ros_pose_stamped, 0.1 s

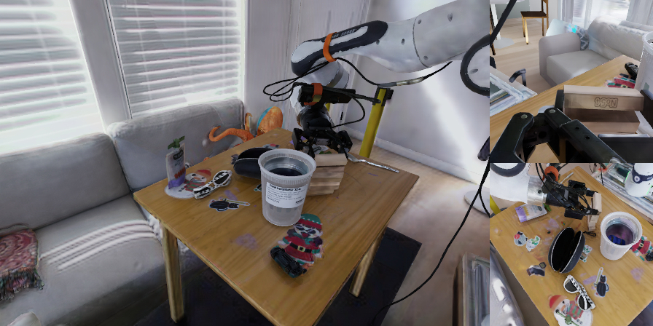R 478 29 105, -59 78 -23, 79 61 6, 76. Camera 331 598 418, 48 -71 -51, -82 -57 1
pose: {position: {x: 0.4777, y: 0.0295, z: 0.1049}, orientation: {x: -0.326, y: -0.712, z: -0.295, w: 0.547}}
gripper: {position: 0.0758}

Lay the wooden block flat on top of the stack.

pose: {position: {x: 0.4800, y: 0.0285, z: 0.1038}, orientation: {x: -0.327, y: -0.713, z: -0.293, w: 0.547}}
gripper: {position: 0.0352}
